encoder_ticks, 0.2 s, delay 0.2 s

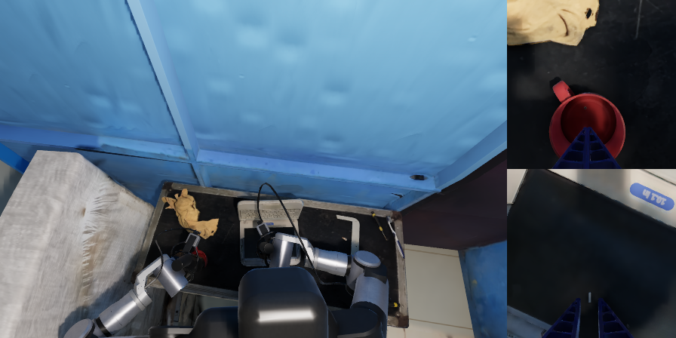R joints -46 -34 64 -105 -30 77 -37, 341 -53 37, 33 15 -93, 40 -92 0, 17. L joints -6 64 -30 -128 35 62 60, 308 242 80, 40 -17 -90, -40 -92 0, 2. Camera 56 25 1299, 47 -3 -88, -6 -100 0
1530,1664,2772,851,1703,2919,1625,17,1979,2774,1704,593,2450,2754,2726,2

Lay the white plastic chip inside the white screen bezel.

1532,1670,2778,865,1708,2909,1624,16,1980,2765,1700,606,2440,2750,2726,0
